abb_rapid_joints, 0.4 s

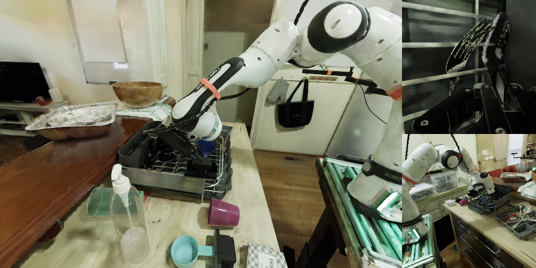R joints -4 53 23 -94 37 181 37, 781 194 68, 54 36 -76, 75 21 63, 11. Camera 385 610 458, 36 -82 -44, -91 -41 3
MoveAbsJ [-3.7,52.6,23.4,-94.1,37.3,181.5,37.1], vmax, fine, tool0;
g_MoveTo 11.4;

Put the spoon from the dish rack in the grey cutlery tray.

MoveAbsJ [-3.4,52.8,23.1,-93.7,37.1,181.4,37.1], vmax, fine, tool0;
g_MoveTo 12.0;
